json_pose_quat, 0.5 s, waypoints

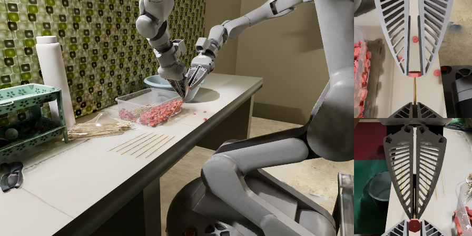R 436 -17 157, 2 82 -57, 100 -2 0, 12. L 437 34 133, -2 -57 -82, -100 3 0, 1. Camera -26 877 390, 47 -81 -35, -86 -51 0
{"right": {"position": [0.436, -0.017, 0.157], "rotation": [0.323, -0.632, -0.621, -0.331], "gripper": 0.012}, "left": {"position": [0.437, 0.034, 0.133], "rotation": [0.215, 0.665, -0.684, 0.209], "gripper": 0.001}}

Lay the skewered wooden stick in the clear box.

{"right": {"gripper": 0.035}, "left": {"position": [0.437, 0.032, 0.135], "rotation": [0.215, 0.663, -0.685, 0.210], "gripper": 0.000}}
